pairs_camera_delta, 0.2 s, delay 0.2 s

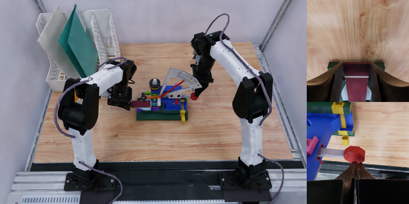R 185 -41 939, -13 59 80, 99 9 9, 0. L -122 12 1019, -17 51 84, -2 -86 52, 35. Camera 920, -1 -53 -85

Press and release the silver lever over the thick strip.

R: position x=+0 y=+0 z=+1 rotation rx=-0.1 ry=+0.0 rz=+0.0 | L: position x=+8 y=+5 z=-4 rotation rx=-0.5 ry=+0.6 rz=-2.9 grip=-35
